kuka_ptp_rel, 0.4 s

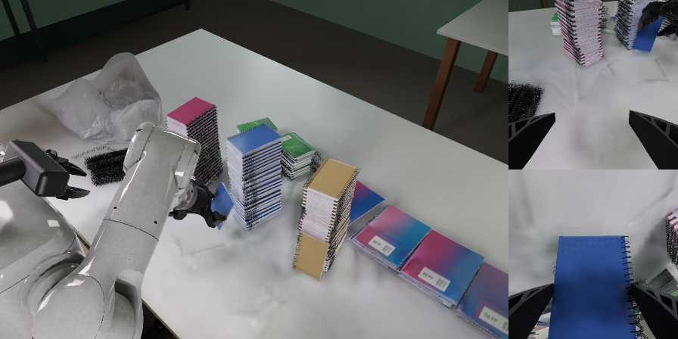R joints 24 -113 -58 -85 31 31 25, 496 91 109, 65 1 -76, 28 93 24, 79. L joints 122 -79 -153 -121 2 29 -84, 258 408 154, 75 -33 -58, -40 -92 0, 90. Camera -70 -608 1038, 54 52 -66, 70 -72 -1

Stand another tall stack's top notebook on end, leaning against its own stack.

R: PTP_REL {A1 -2.70, A2 -2.06, A3 -1.24, A4 4.85, A5 -5.63, A6 -4.14, A7 6.82}
R: GRIP(76.1)
